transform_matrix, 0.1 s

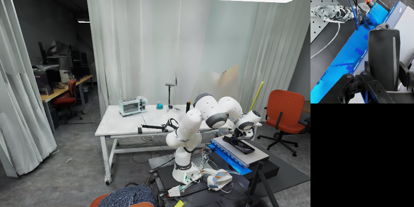R 477 35 204, -6 41 -91, 78 59 21, 47. Camera -458 -783 926, 28 90 -34, 95 -30 0
matrix: -0.628 0.776 -0.064 0.477 0.692 0.594 0.411 0.035 0.357 0.213 -0.910 0.204; gripper: 0.047

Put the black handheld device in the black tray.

matrix: -0.531 0.847 0.024 0.523 0.785 0.481 0.391 0.051 0.320 0.227 -0.920 0.199; gripper: 0.006
